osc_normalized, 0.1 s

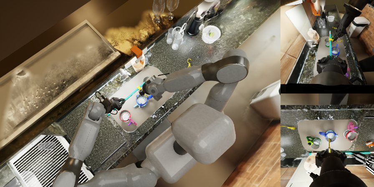R 396 -84 209, 34 4 -94, -9 100 1, 12. L 411 49 217, 6 -64 -77, -100 -9 0, 12. Camera 132 133 1272, 23 -18 -96, -62 -79 0

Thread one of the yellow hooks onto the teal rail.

[-0.001, 0.029, 0.002, -0.009, -0.004, 0.000, 1.00, 0.000, 0.000, 0.000, 0.000, 0.000, 0.000, 1.00]
